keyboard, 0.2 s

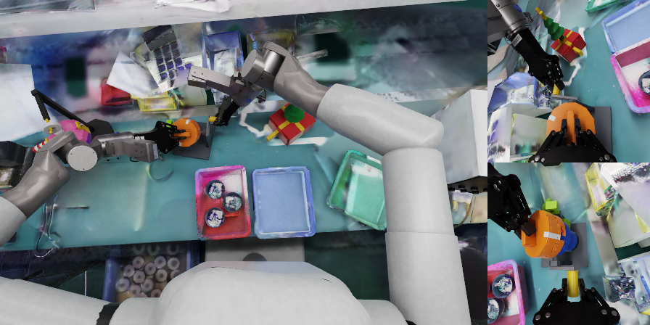R -107 738 341, -52 85 -7, 15 17 97, 18. L -207 711 284, 77 53 35, 2 53 -84, 12. Camera 855, -3 96 27, 100 4 0

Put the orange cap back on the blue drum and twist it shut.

R> x18 L> e3 j2 x12
